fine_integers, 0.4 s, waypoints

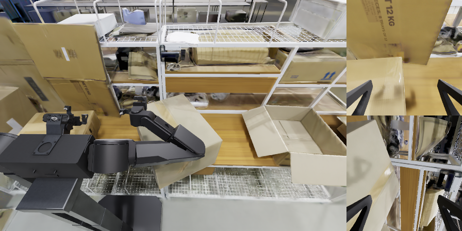R 370 -240 444, 92 1 -38, 38 1 92, 99. L 446 239 284, 93 1 -37, 1 -100 -1, 99. Camera -268 -427 1014, 70 2 -71, 2 -100 -1
37006,-23963,44406,14850,15006,9993,9922,44593,23922,28422,-25852,46,-17570,9908

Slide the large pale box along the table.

37074,-27963,43406,16412,14456,10062,8620,45635,21440,28422,-25938,1860,-18051,8968
